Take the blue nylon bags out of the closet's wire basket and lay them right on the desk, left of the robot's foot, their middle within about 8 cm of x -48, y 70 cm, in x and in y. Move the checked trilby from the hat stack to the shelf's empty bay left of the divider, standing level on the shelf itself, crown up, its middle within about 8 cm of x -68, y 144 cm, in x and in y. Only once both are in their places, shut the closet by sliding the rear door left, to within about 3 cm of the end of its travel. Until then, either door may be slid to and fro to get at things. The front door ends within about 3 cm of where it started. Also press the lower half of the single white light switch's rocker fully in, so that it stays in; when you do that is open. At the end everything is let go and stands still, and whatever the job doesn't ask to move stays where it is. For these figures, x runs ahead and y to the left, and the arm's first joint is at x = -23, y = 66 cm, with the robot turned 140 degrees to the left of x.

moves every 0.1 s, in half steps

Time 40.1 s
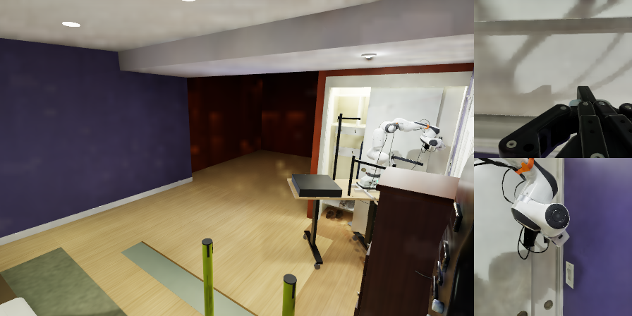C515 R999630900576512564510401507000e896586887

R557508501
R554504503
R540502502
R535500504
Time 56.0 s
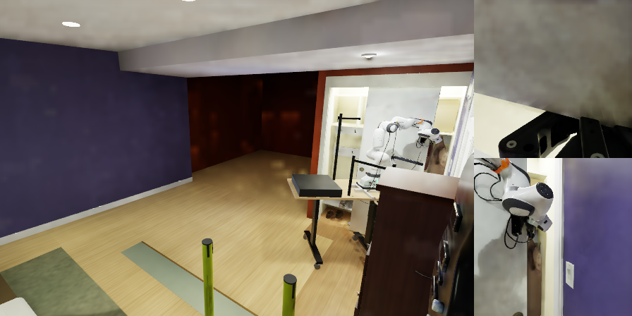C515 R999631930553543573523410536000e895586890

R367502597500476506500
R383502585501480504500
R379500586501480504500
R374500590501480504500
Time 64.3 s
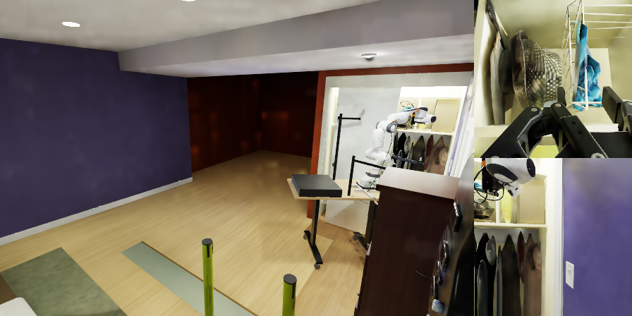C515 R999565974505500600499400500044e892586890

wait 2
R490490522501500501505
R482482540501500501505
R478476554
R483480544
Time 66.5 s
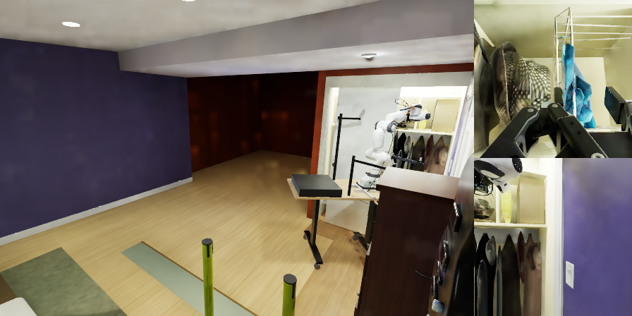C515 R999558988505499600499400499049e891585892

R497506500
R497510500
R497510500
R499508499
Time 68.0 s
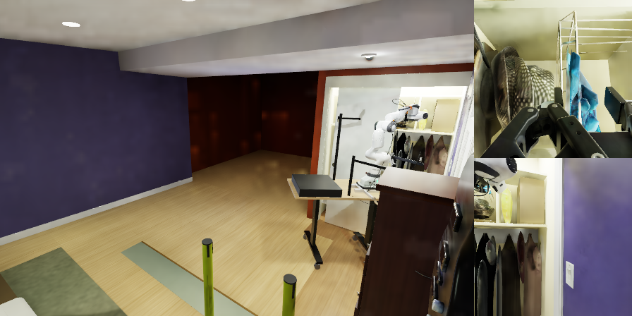C515 R999560994505500600500400500049e890585892

R517498546
R520494541
R523490541
R522488534
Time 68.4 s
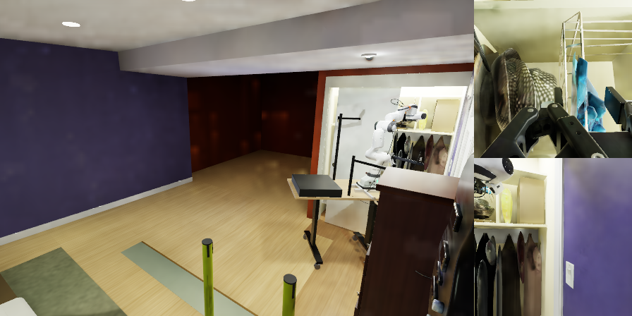C515 R999561999505501600500400501049e891585893

R521488532
R521486530
R521486530
R521486532
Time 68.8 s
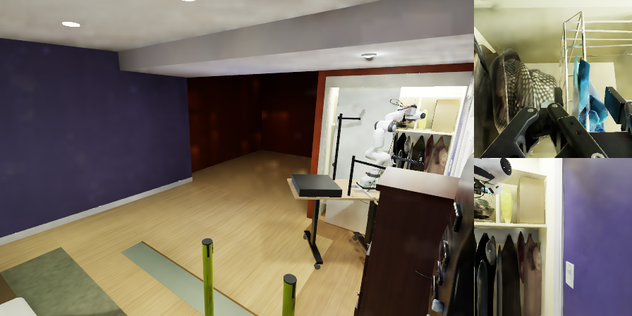C515 R999561999505501600500400501049e892586895

R521486532
R521488532
R521488527
R520486520
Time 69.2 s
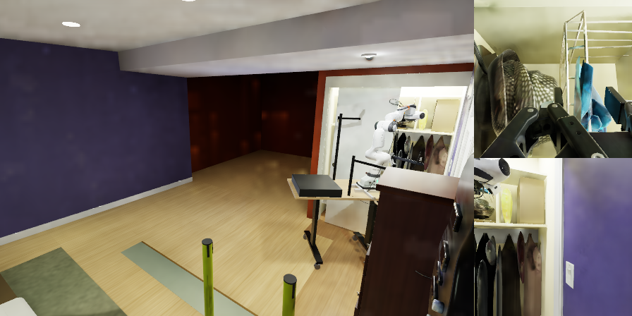C515 R999561999505501600500400501049e893586896

R520486514
R521486511
R519486510
R518486511
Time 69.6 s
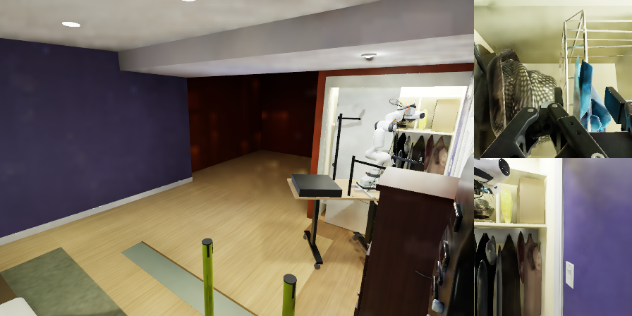C515 R999560999505501600499400501049e894586896

R518488511
R514490506
R508494503
R503496500
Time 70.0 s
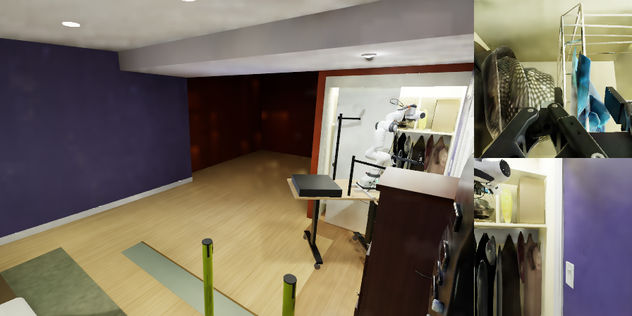C515 R999559999505500600500400500049e896586898

R500496497
R496498496
R496500496
R496502496
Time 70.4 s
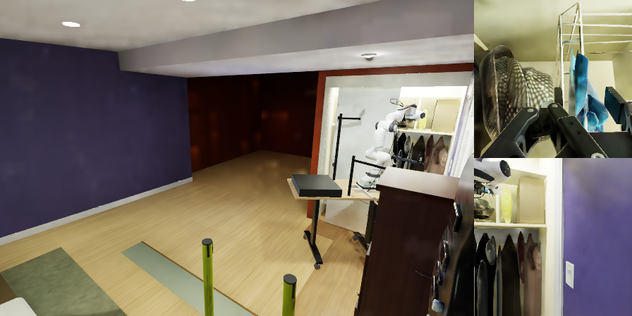C515 R999559999505500600500400500049e896586898

R496502496
R496502496
R496502496500500500460
R495502497500500500460
R493502498500500500460
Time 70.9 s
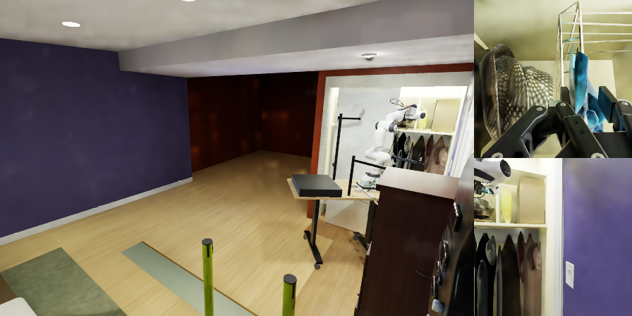C515 R999559999506500600500400500031e896586898

R493502498500500500464
R493502498500500500474
R493502498500500500484
R494502500500500500487
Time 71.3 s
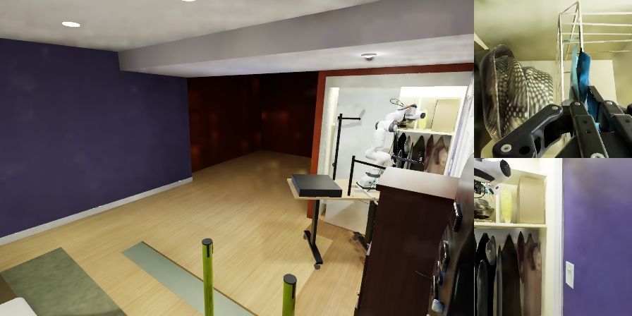C515 R999559999505500600500400500013e896586898

R494502500500500500488
R497502500500500500488
hold
hold
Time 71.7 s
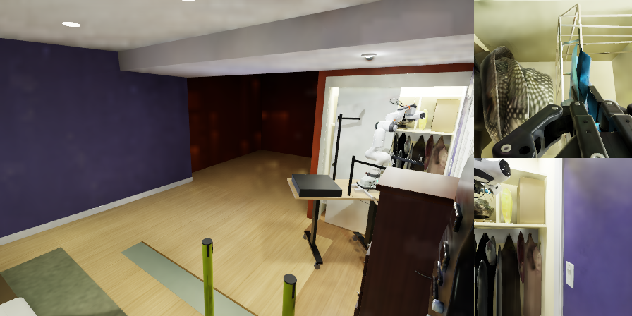C515 R999559999505500600500400500013e895586897

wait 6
R489482491
R477462480
R460460461490490495490
R445464444484482491490
R439480431474472486490
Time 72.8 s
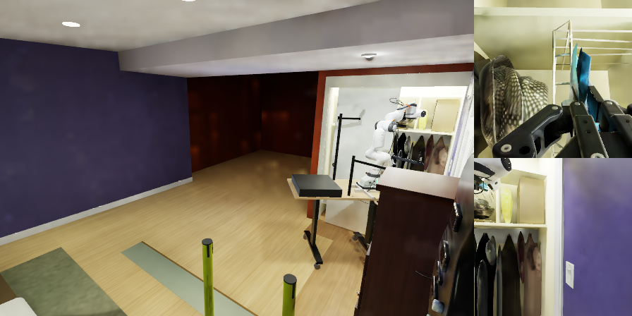C515 R999556999501501600498400501013e893586896

R444494424467466484490
R465514421462470488490
R485530420461476492490
R503538425462482493490
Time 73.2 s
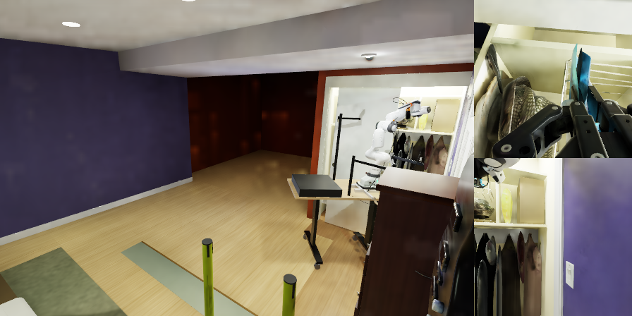C515 R993556990486516598490402514013e894586893

R517548429463486498490
R525552429463490501490
R531554427463494503490
R527542444467496502490
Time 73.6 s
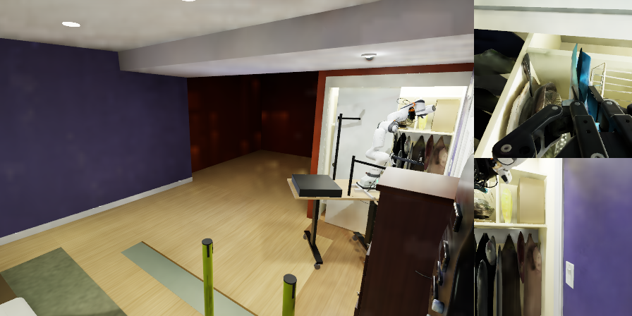C515 R993565978479531593488405529013e898587893

R528540441467496502490
R526544436466496504490
R528550427463496503490
R528542441469498501490
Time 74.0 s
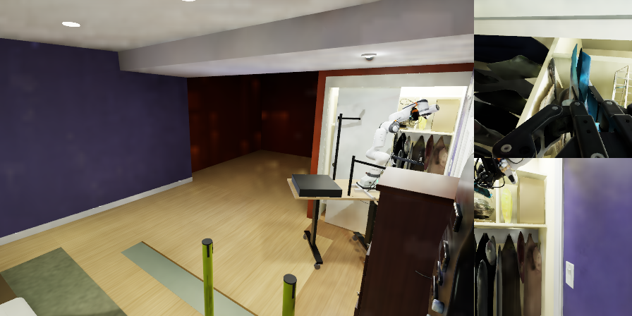C515 R995571968476541588489409539013e903588894

R528544438467498502490
R524550433466496504490
R521556425464496505490
R523546439469496504490
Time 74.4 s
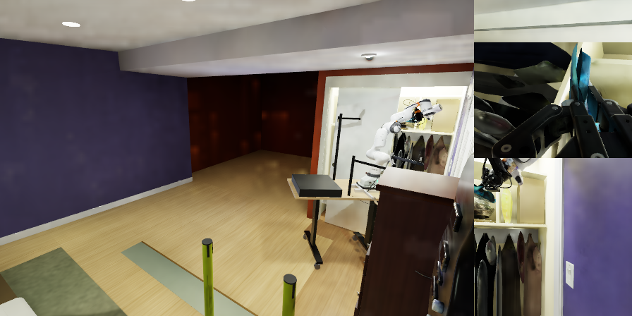C515 R996577960472549583490413548013e907589894

R519552440470496505490
R512560438471494507490
R507570432471492510490
R506556444476492506490
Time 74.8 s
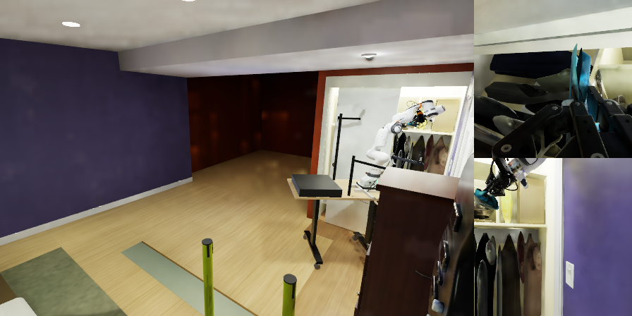C515 R996586950466555576493418557013e911590893

R500560446478492509490
R490566447481490512490
R482576444482488516490
R486562454486490515490
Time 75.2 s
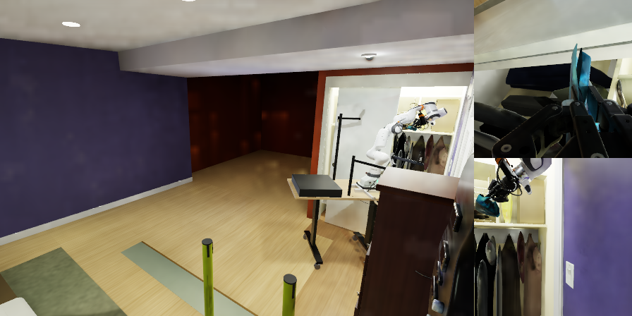C515 R994595943459557571496421561013e914591893

R478566458489490518490
R468570458492490521490
R460580455493488525490
R467564463493490519490
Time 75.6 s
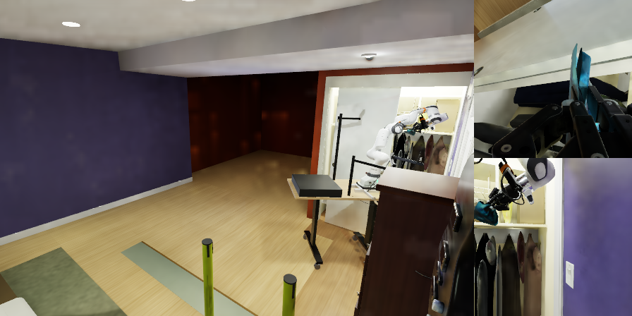C515 R990605938449553567501422563013e914591893

R461564462495490521490
R457566461496490522490
R452574457496488525490
R460560464497490521490
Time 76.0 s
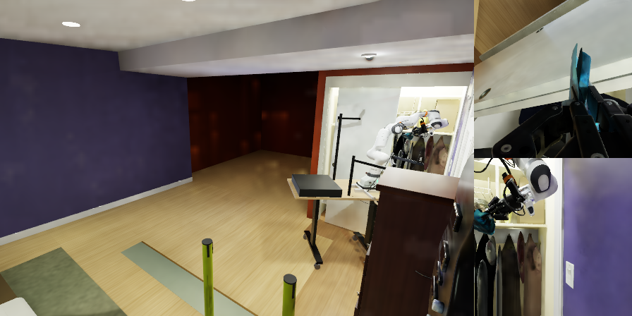C515 R984615934440547565507422563013e914591892

R457560463496490522490
R454564460497488524490
R449572457497486527490
R460558464496490522490
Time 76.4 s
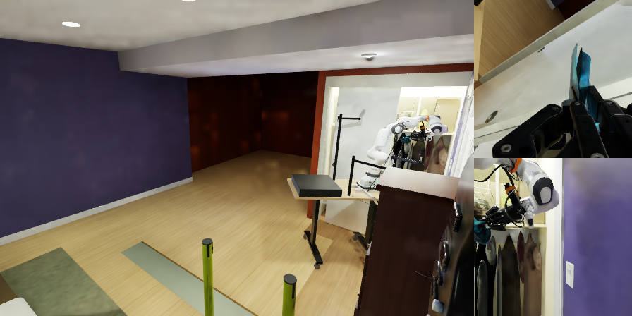C515 R978625930431538562513423562013e914592892

R462562464496490522490
R460564461496488525490
R453570456497486527490
R462556464496488522490
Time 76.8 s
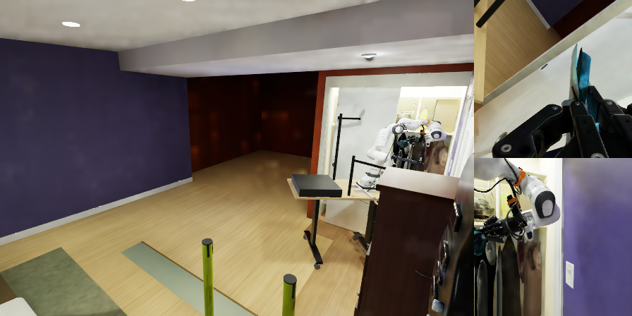C515 R972634926425529559520425563013e916592892

R461560462497488524490
R458562462497486524490
R452568457497484527490
R461554465497486521490
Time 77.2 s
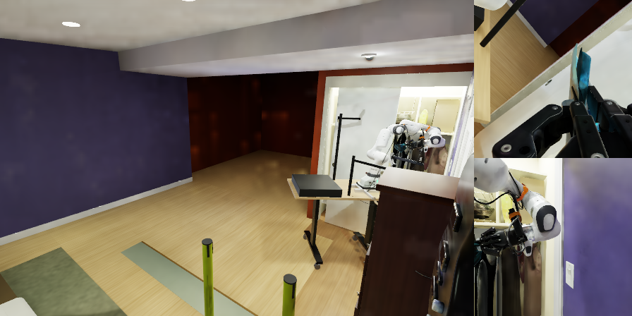C515 R966644922419520555525427563013e919594893

R461556465499484523490
R457558463499484523490
R451564460497482524490
R460552466499484520490
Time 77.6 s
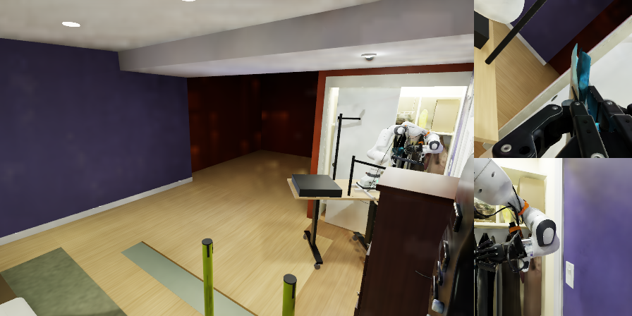C515 R960654918414511550529429564013e922595893

R458552471499482517490
R454556472500480516490
R445564471502478514490
R458552476501482510490
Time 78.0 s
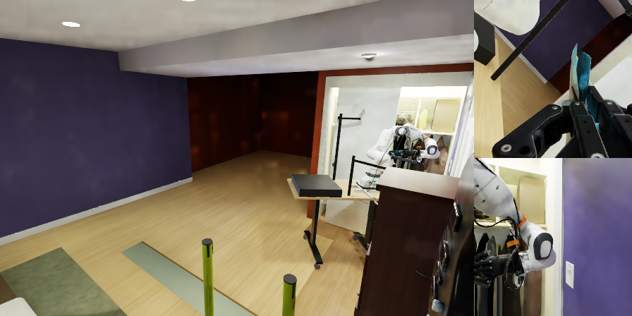C515 R952662916410502544529429564013e925597894

R455556479501480507490
R450560480501478504490
R442566480503476503490
R453554483500480503490
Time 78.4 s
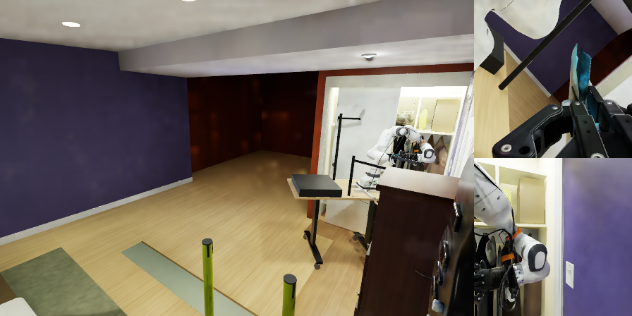C515 R945671915407498536526427564013e927599896

R450554486501478501490
R446556487504476499490
R437562489506472498490
R450550491504476496490
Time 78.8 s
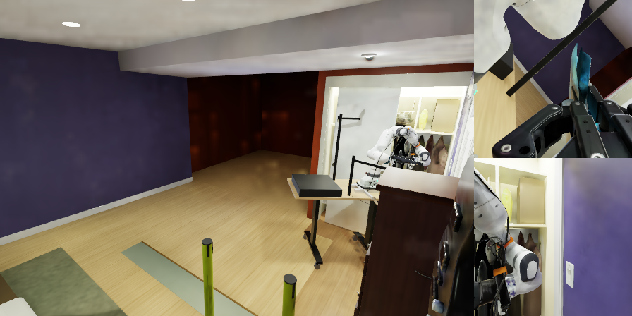C515 R936680915404496528521425562013e928599898

R447550494505474493490
R444552497506472489490
R435556499509470486490
R445542495508474488490
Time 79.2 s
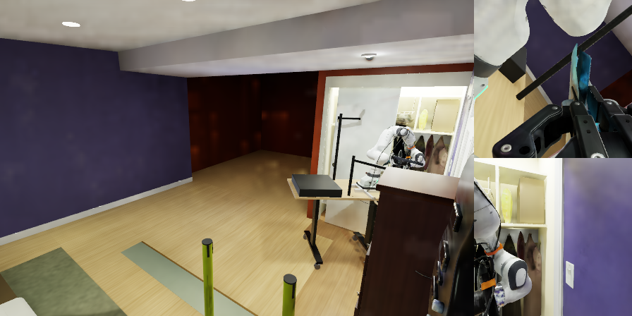C515 R928689917402498518513421559013e927599900

R441540496509474484490
R438540499511472479490
R432546502514470477490
R449530497508474482490
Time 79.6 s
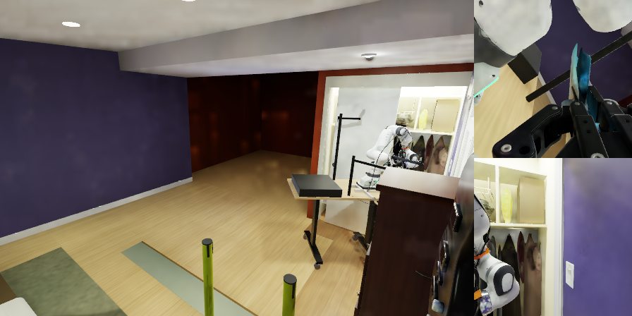C515 R918696920400503508502416554013e925598903

R446530497510474481490
R443536499511474477490
R436544500514472474490
R429548504514468474490
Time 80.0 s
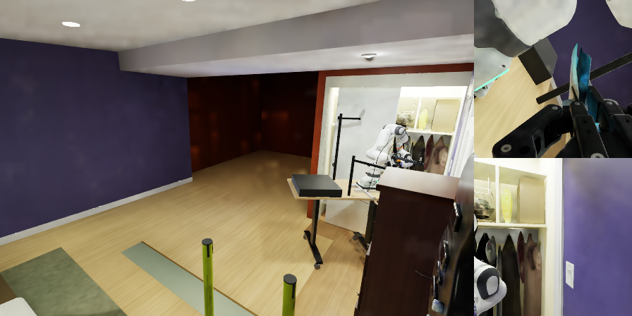C515 R909703922401511499490413547013e920595905

R427548506517466474490
R427548508517468474490
R430550511517468474490
R431550516520472474490
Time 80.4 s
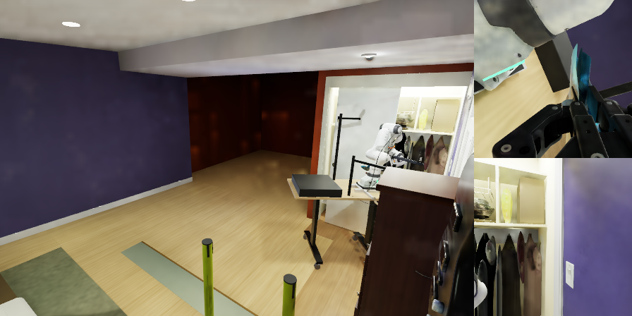C515 R897712925404522485474411537013e914593907

R432548520520472474490
R431548521520474474490
R432550523520474474490
R433550524521474476490
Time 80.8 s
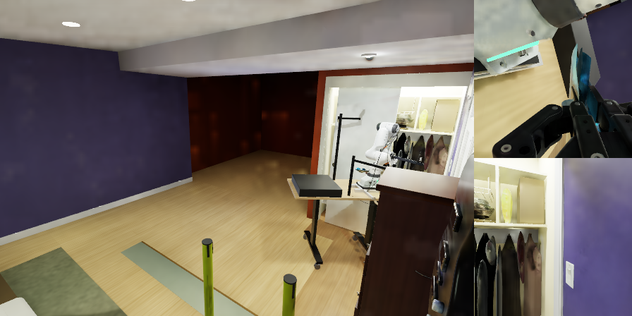C515 R886720928409533475461411524013e907591910

R433550524521472476490
R435550526523472474490
R435550526523472474490
R435550526523472474490
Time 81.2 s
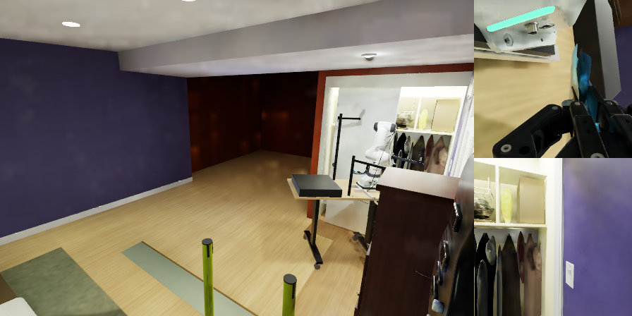C515 R874729931417545468450414510013e900590912

R436550527524472476490
R437550529523472477490
R437554529523472477490
R439556530523474477490
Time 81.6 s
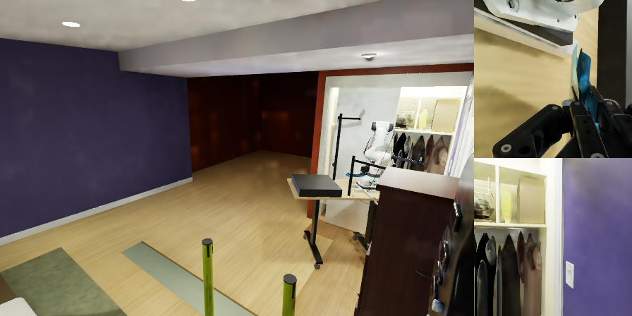C515 R865736934426556463441419496013e895589915

R440556529522474480490
R456540523516480485490
R469544517512486492490
R481548514507492496490
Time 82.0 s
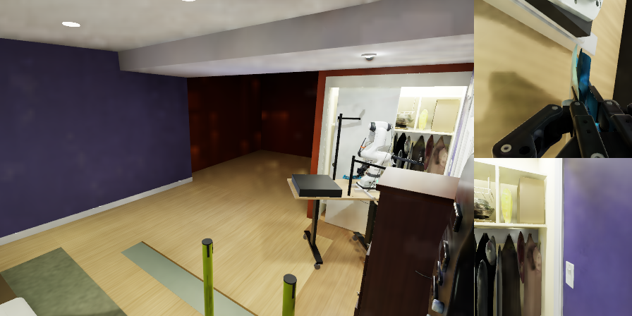C515 R857744936436566460435426483013e891589918

R485552513506496500490
R488542513
R491542516
R493542522
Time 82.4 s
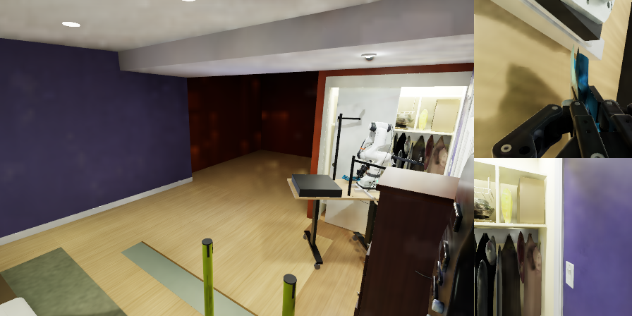C515 R855748934436565460436425481013e894592923

R496540525
R497540530
R498538531
R499540533504502496490
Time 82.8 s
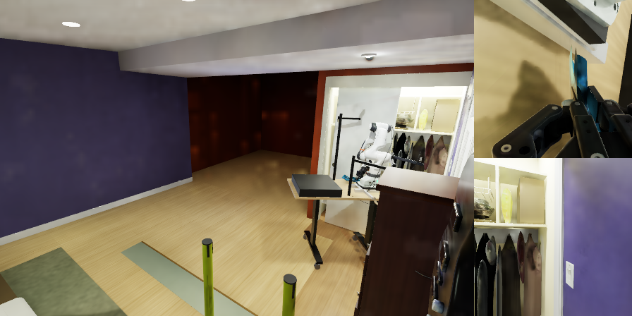C515 R854750932435564459437425481013e897594926

R501542534503502495490
R502540536505502493490
R505536539505504493490
R506534540505504493490
